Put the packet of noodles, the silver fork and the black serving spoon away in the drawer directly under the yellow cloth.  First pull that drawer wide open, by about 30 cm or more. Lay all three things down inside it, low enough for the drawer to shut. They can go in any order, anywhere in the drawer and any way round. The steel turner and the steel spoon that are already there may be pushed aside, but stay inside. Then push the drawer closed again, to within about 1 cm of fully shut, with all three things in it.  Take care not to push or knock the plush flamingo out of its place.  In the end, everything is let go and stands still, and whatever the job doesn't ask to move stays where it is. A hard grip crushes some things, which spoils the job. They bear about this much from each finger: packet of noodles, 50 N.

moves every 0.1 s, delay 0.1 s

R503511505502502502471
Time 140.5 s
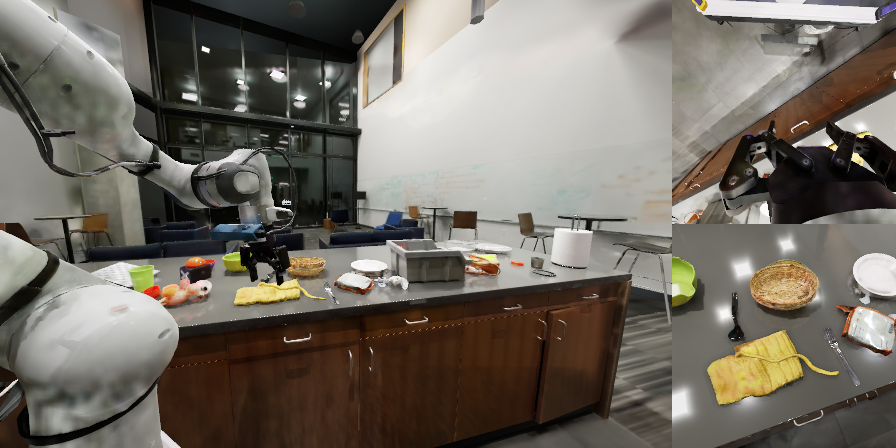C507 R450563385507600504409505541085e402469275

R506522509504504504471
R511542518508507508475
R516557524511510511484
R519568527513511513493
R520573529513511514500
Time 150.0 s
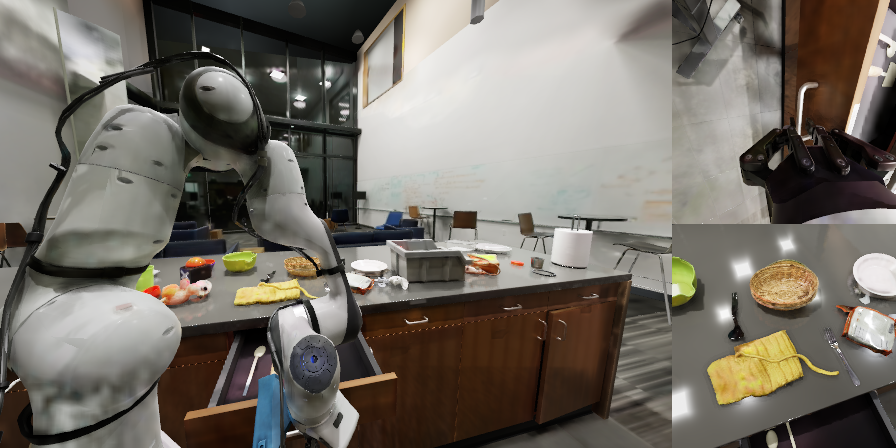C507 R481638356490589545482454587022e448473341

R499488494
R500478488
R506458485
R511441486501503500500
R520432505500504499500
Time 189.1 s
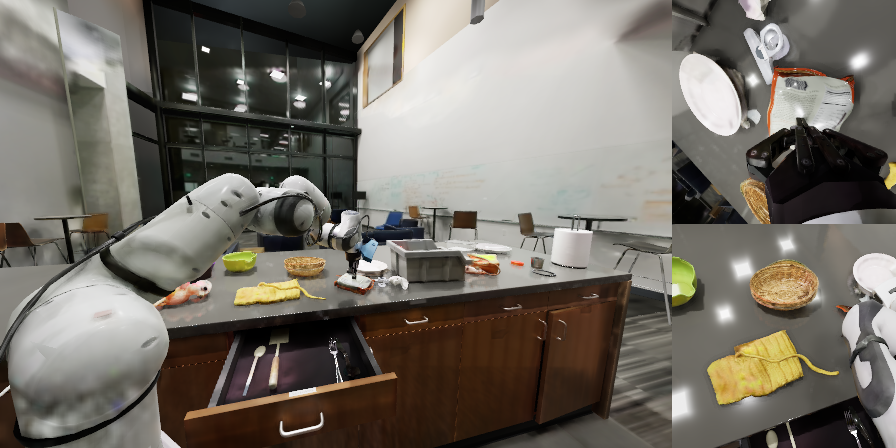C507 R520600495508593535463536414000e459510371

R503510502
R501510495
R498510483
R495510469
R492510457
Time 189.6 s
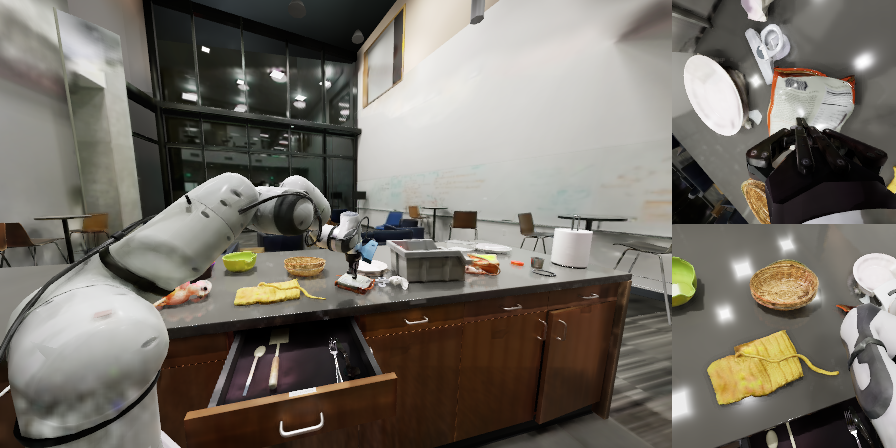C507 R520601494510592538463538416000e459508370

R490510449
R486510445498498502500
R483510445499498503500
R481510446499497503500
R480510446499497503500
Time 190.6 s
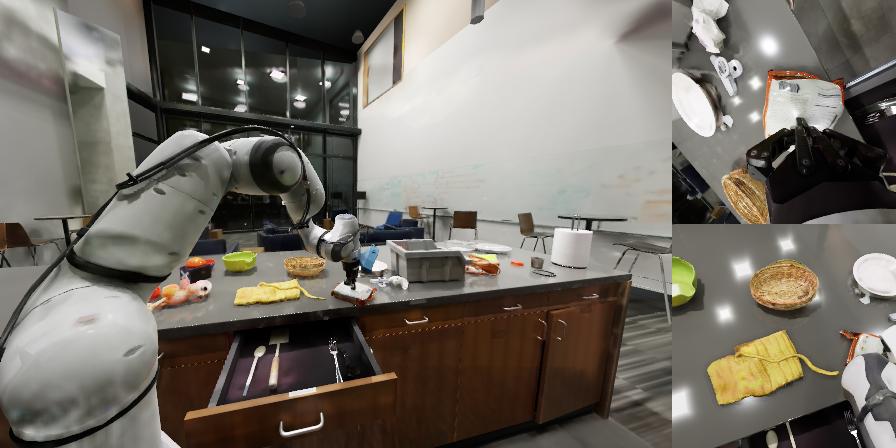C507 R516601465511592537462538416000e455486355

R490488490500497502500
R489479502498498504540
R488472512497498505540
R480476530491498510540e502510511
R474483547485499514540e509530529
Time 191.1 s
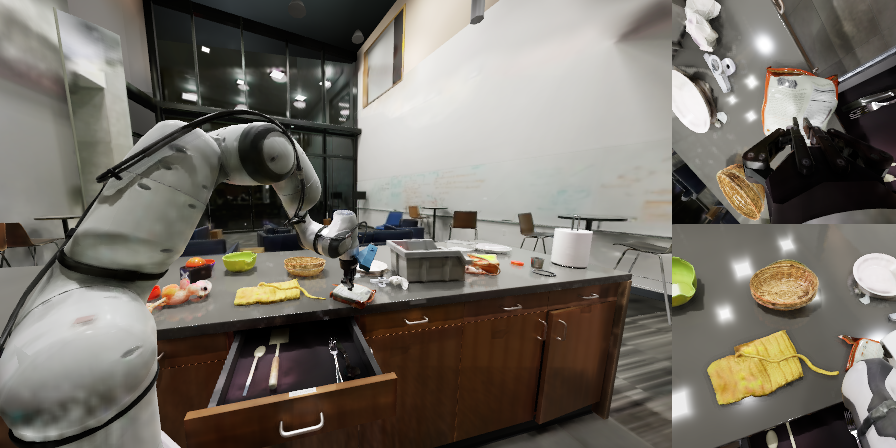C507 R512597460508594533462534414017e453483352

R471492560481499517533
R476501568481499517524
R487510559486500513516
R497515551491500510507
R502514542493501508500
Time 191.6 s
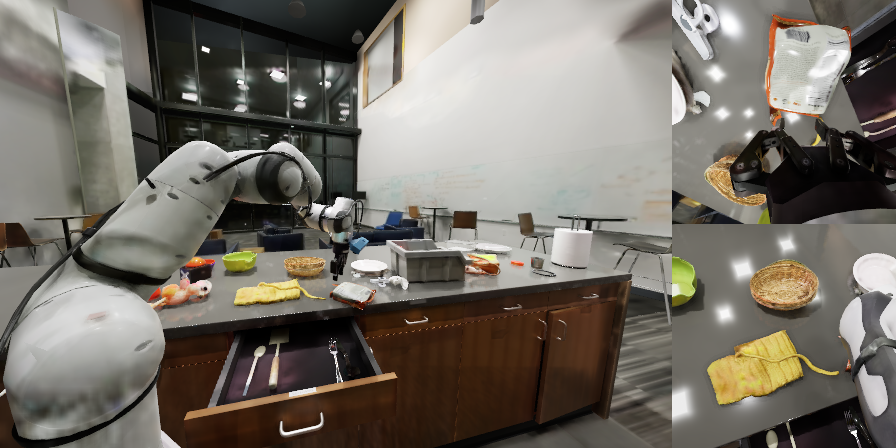C507 R499592473490599511460506409054e455492362

R505510531496500505500
R506506524499500503500
R505503519
R504502514
R503501512
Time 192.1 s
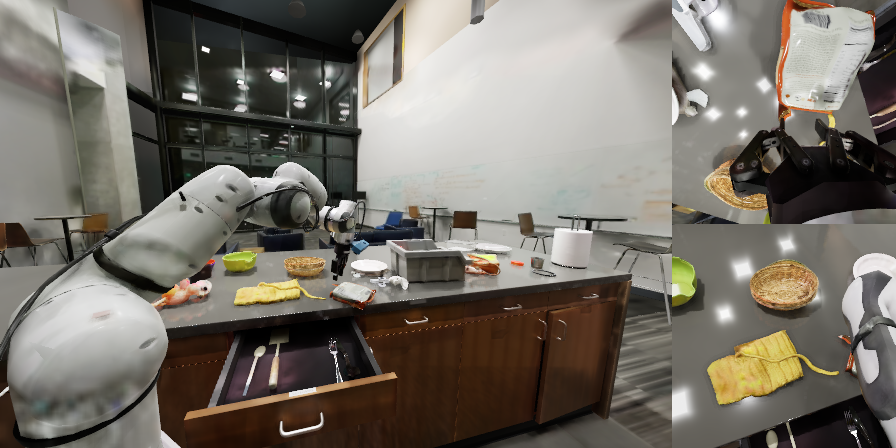C507 R499594480485599507459500409054e457505370

R502501510
R503501511
R504497511
R505493509
R504491506
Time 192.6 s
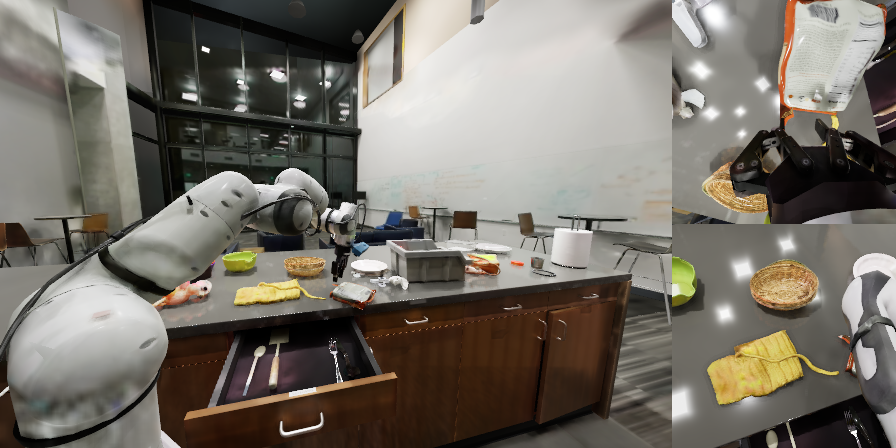C507 R499597481484598506460499409054e458508371

R502492503
R501495501
hold
R499501498
R499502498
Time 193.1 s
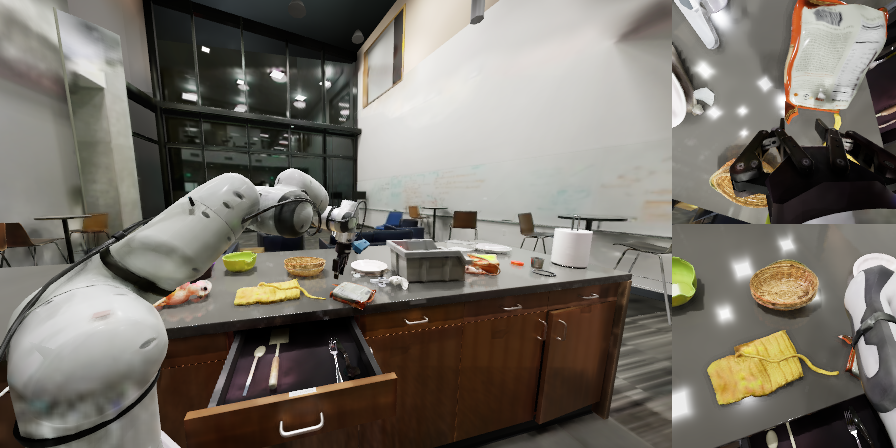C507 R500595483484598507459500409054e458509372

R499502498
R499501498
R499501498
R499500498
R499500498
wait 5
R501504505501500499500
R502510511503500498500
R501519513503500498500
R500528513503500499500
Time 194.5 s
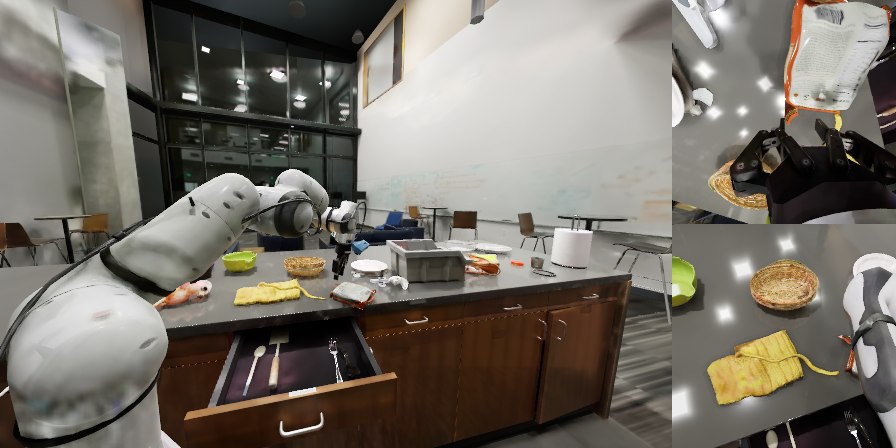C507 R500595483484598507460501409054e458509372

R499533512
R498535511
R498529510
R499523509
R500516508
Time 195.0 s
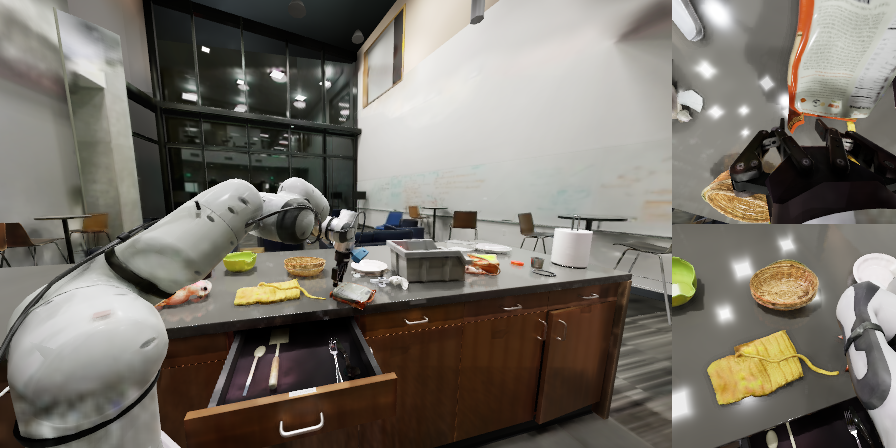C507 R499605485484598509459502409054e459513373

R501511508
R501508507
R501506507
R501505507501499498460
R501505507501499499460
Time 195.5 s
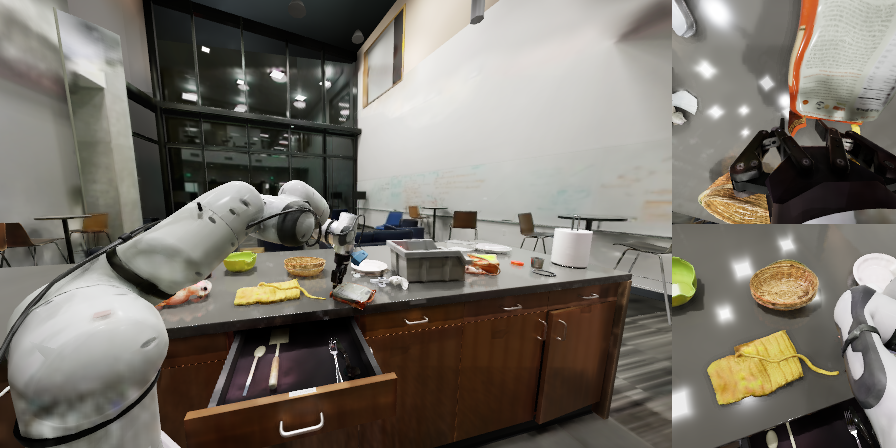C507 R499608485484598509459502409052e459514374

R501505506501499499460
R502505506501499499460
R503504505501500499468
R503503504501500499472
R503503503500500499473
